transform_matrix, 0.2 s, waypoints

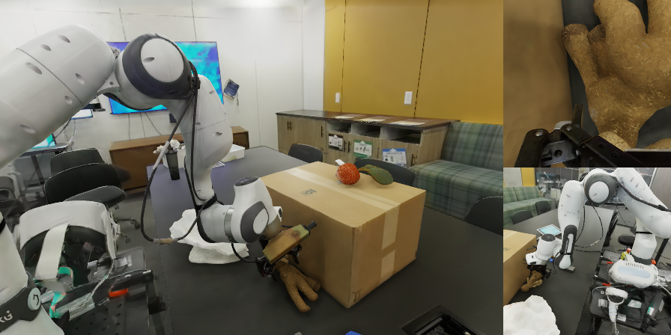R 595 137 46, 30 -5 -95, -95 -7 -30, 84. Camera 279 -438 607, 35 89 -30, 92 -38 -7
matrix: 0.050 -0.952 0.302 0.595 -0.997 -0.067 -0.049 0.137 0.067 -0.299 -0.952 0.046; gripper: 0.084

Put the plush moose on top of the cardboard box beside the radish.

matrix: 0.033 -0.946 0.322 0.604 -0.999 -0.044 -0.026 0.139 0.039 -0.321 -0.946 0.034; gripper: 0.085
